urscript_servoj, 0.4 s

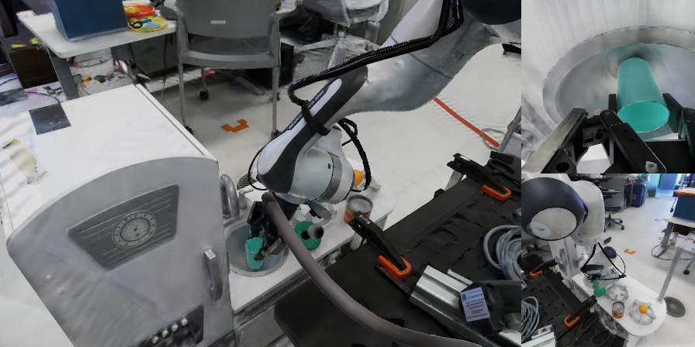R joints -13 88 25 -83 10 168 -104, 582 184 1, 4 46 -89, -99 13 2, 48. Camera 124 463 685, 65 -41 -64, -54 -84 0
servoj([-0.2194, 1.5438, 0.4353, -1.4417, 0.1802, 2.9362, -1.8164])
rq_move(116)

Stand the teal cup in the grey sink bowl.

servoj([-0.2043, 1.5663, 0.4265, -1.4056, 0.1758, 2.9399, -1.8190])
rq_move(212)
